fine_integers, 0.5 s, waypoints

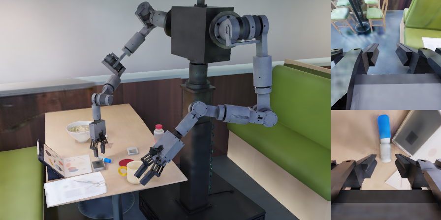R 550 -277 45, 1 0 -100, 89 45 1, 42. L 601 442 287, 73 -3 -68, -1 -100 2, 39. Base. Camera 1016 1381 934, -46 -82 -34, -87 48 0
54981,-27715,4480,16482,26703,87,4160,60102,44163,28658,28581,-73,12421,3943,0,0,0

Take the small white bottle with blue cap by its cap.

55202,-27625,1077,16454,26706,97,4275,60094,44172,28651,28587,-64,12421,4103,13,-3,0
